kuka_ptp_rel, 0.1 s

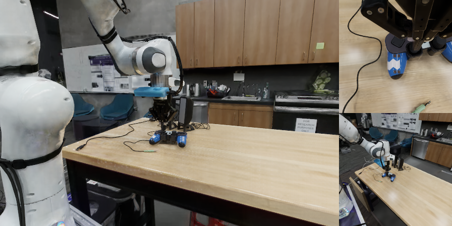R joints -2 -7 0 -142 1 137 -3, 464 -17 66, 0 0 -100, 1 -100 0, 0. Camera -164 -472 286, 81 55 -20, 55 -83 -3

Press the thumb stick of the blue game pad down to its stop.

PTP_REL {A1 -0.02, A2 -2.35, A3 0.01, A4 0.93, A5 -0.10, A6 -3.07, A7 0.09}
GRIP(40.0)
